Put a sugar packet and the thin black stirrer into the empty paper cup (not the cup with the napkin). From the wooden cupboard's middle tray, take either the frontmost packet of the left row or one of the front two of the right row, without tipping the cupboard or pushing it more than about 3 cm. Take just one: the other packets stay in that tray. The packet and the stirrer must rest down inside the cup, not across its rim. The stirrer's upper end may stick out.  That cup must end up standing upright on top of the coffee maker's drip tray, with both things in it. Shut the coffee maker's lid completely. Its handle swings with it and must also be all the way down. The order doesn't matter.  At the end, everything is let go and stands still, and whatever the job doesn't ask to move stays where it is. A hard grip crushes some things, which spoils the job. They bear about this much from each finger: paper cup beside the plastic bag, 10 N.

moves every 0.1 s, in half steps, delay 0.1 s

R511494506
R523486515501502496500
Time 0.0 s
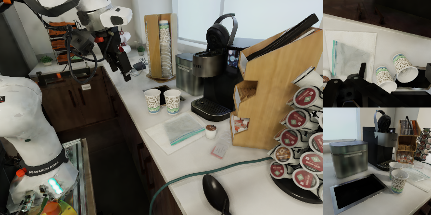C529 R463551391509596527437485576088e348494323

R545472527503502493490
R561460541503502491490
R566456546503502491492
R571452553503504493491
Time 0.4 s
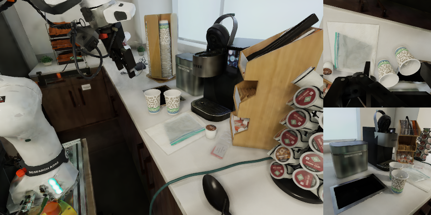C529 R468548394514595528437487577078e350491325

R574450557503504493491
R579448560503504493493
R559462549503504495500
R559462549503504495492
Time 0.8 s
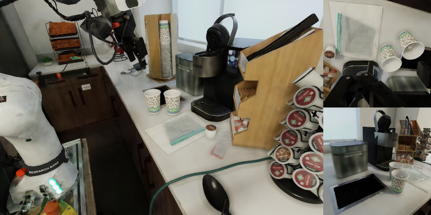C529 R479541400519594529437489577068e358485328

R563460551503504495492
R572452555505504493494
R556462546505504495500
R558462547505504495491
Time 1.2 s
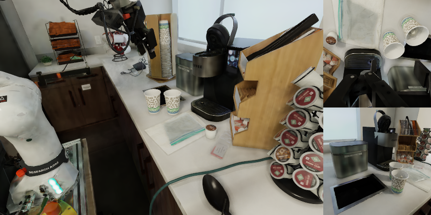C529 R487536405524593530438491578060e364480332

R563458551505504495491
R570452556505506493494
R556462546503504495500
R559462549503504495492
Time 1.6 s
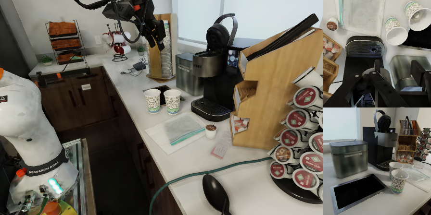C529 R496531411528591531439492579051e371477336

R565460550505504493491
R572452555505504491492
R556464546505504495500
R560462547505504495491
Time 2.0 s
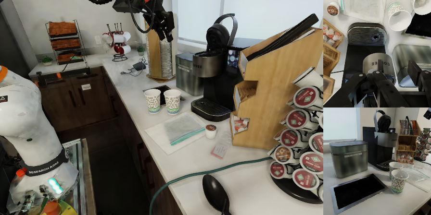C529 R505525416532589531440494580043e377474340

R565460550505504493491
R574454557505504493494
R558464547503504495500
R561464549503504495492
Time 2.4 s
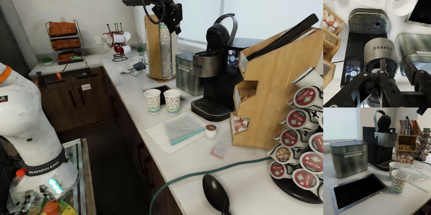C529 R513519422536587532441495580034e383472344

R567460550505504493492
R575454553505504491494
R560464543503504493500
R562464547503504493492
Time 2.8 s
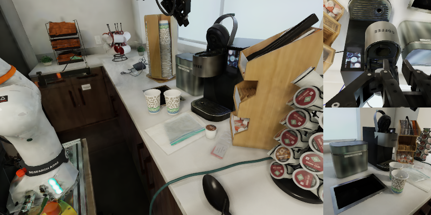C529 R522514427540585533442496581025e390471349

R566460548503504491492
R575454553504506489491
R562464543503504493500
R565464542501504492491
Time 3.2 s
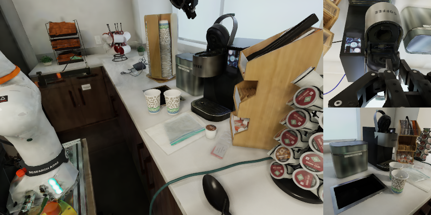C529 R530508433544583535443496582017e397471354

R570462544501504492491
R574458547500506490492
R563466541501506492500
R559470539501504494491
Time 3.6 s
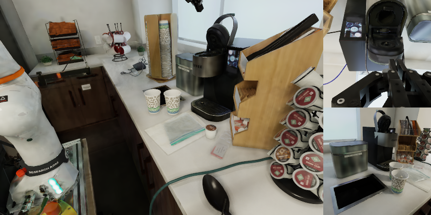C529 R538503439548580535444498582008e404471358

R552472534501504494491
R549474531501504494492
R543476528501504494500
R536480525
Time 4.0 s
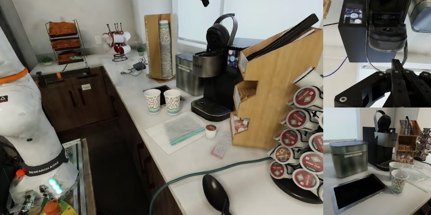C529 R545499443551578536444498583000e409472362

R529484520
R527486518
R523488517499502496500
R523490515
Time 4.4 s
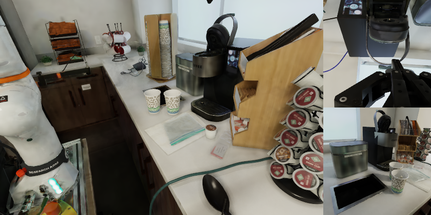C529 R549497445552577536445499583000e413473364

R521490515
R516492512
R511496508
R507500507
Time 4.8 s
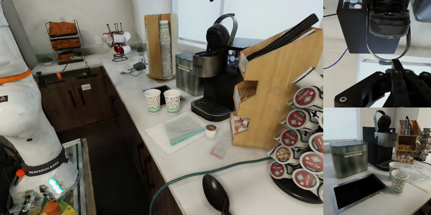C529 R551496446553576536445499583000e414474365

R505500505
R505500503
R503500504
R503502504
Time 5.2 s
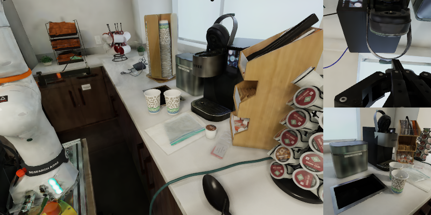C529 R552495447554576536445499583000e415474366

hold
hold
hold
hold
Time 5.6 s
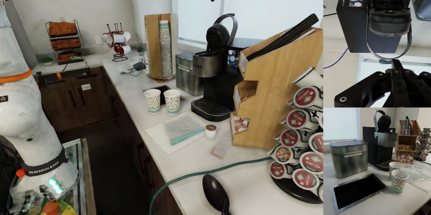C529 R552496447554576535445500584000e416474366

hold
hold
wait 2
R513502508500502498500
R529502520
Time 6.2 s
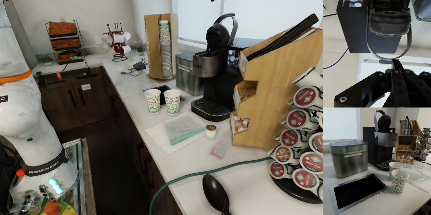C529 R552496447554577535445500584000e416475367

R552504536503502495500
R571504551505500493500
R582504558505500493500
R589502565507500491500
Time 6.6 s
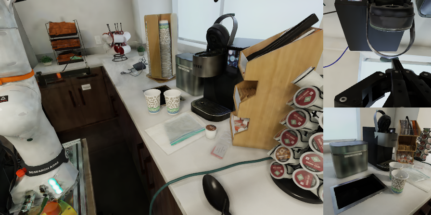C529 R557496451555576535446500584000e421477370

R594500568507500491500
R594498568509500491500
R594506566509500491500
R591518564509500492500
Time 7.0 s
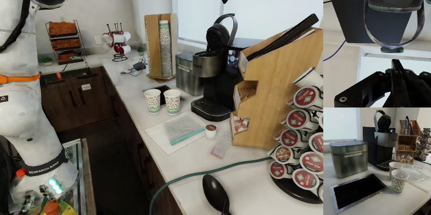C529 R569498459557574535446501584000e432483377

R575516553507500493500
R564530542507500495500
R554540536506498497500
R547550529506498497500
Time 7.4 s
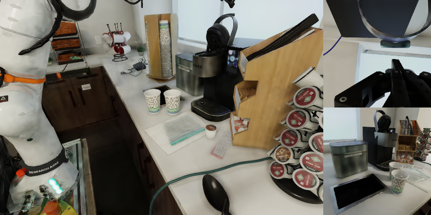C529 R578503466559573536447501585000e441492384

R545556525506498497500
R535538519508498497500
R524518512508498497500
R495500495508498497500
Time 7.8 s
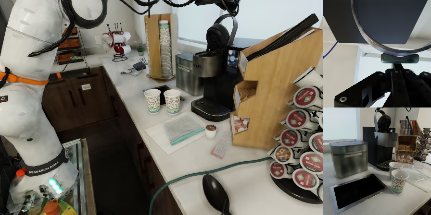C529 R583512469559573535447502585000e445496386

R471492480508498497500
R446488464506498499500
R421486450
R403484441
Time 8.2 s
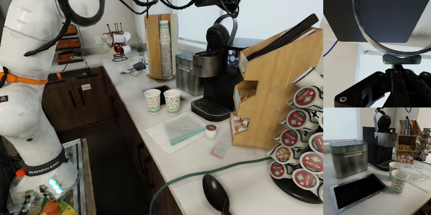C529 R582511468560571536447501585000e443494385

R390486435
R402498445
R399514441
R397524440
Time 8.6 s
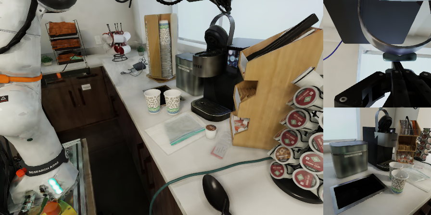C529 R572506461560571537447500585000e432484378

R406528446
R402536443
R399540439
R408540444
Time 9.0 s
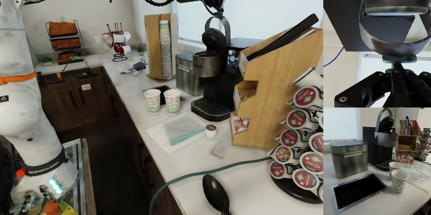C529 R562508455559571537447499585000e422477371

R406546442
R403550441498498500500
R415546447
R415552447
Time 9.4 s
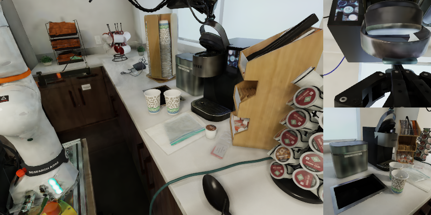C529 R552514449558572537447499585000e413473365

R417558449500498500500
R428552457
R433558460498498500500
R437562461
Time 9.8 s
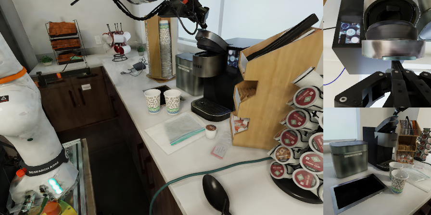C529 R543521443557574536447499585000e406472360

R444564464
R451564469500498498500
R462544476
R471538480
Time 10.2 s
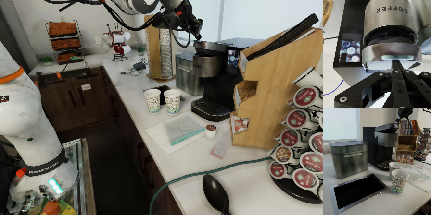C529 R538531440555575535447499585000e402471358

R479532485
R482524487
R486524488
R488520490
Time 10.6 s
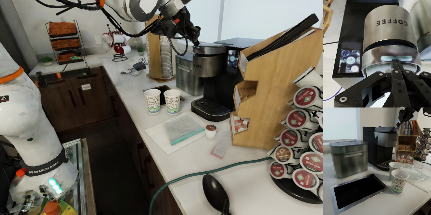C529 R536536439555576535447499585000e402471357

R491520491
R491514491
R493516493
R495518493
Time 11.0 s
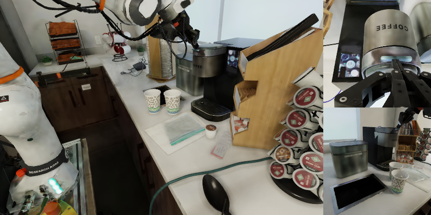C529 R535538439555575535447499585000e402471357

R495524495
R493528493
R493528493
R493528493
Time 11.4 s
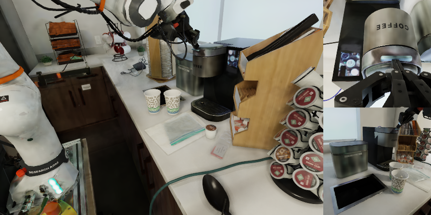C529 R536538439557574536447499585000e402471357

R493528493
R493528493
R493528493
R493528493
R491528493
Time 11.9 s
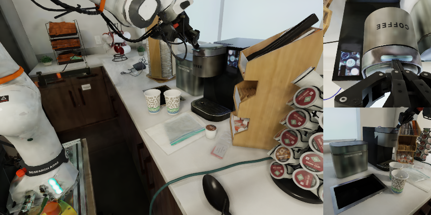C529 R536538439557574536447499585000e402471357

R491528493
R491528493
R491528493
R484500462498504502500
R479472432498508502500
R491486408498522500514
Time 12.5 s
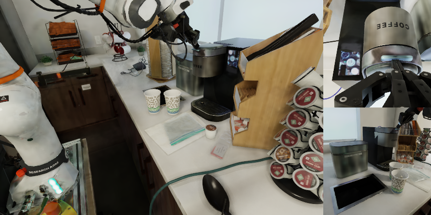C529 R536538438557574536448499585000e401471357

R504500396498532498506
R508514410500534498500
R513530419502536498500
R523534426503540495505
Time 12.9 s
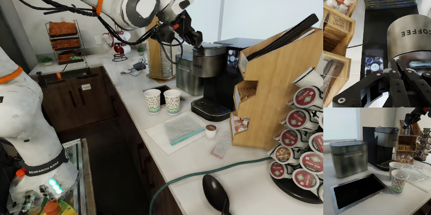C529 R538539425561575526460501592005e398471356

R524530433503536495505
R530534434503538493508
R534536434505538493500
R533532440505536493500
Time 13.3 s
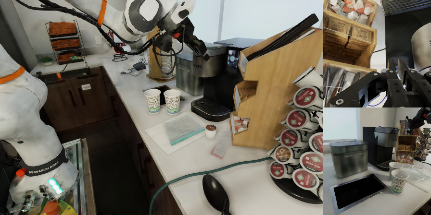C529 R542546414566574513479502598013e399471358

R535534438505536493500
R539534437505538493500
R538528443505534493500
R543528442505536495508
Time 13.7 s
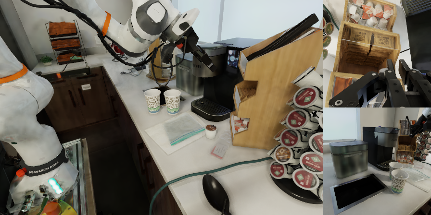C529 R546553403569573500497502600015e403471360

R549532439503538495508
R550530443503536495506
R553532453503530495500
R555530461503524495500
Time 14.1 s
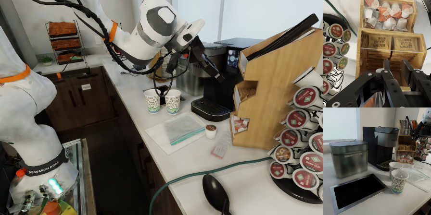C529 R551560394569572489515501599024e409472360

R552528469501520496500
R543518479502514498500
R539514488502508498500
R533508493
